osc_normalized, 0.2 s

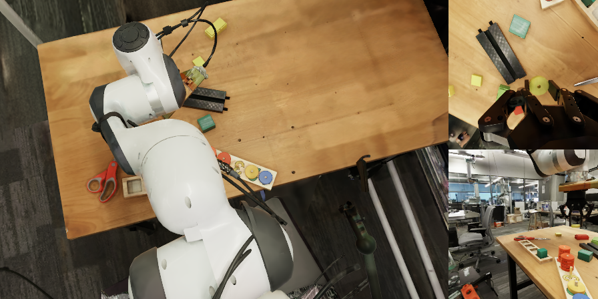R 552 -78 106, 1 -6 -100, -40 91 -6, 36. Camera 119 -40 1118, 23 -11 -97, -44 -90 0

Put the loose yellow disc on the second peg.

[-0.301, -0.156, 0.002, -0.026, -0.015, 0.092, 1.00]
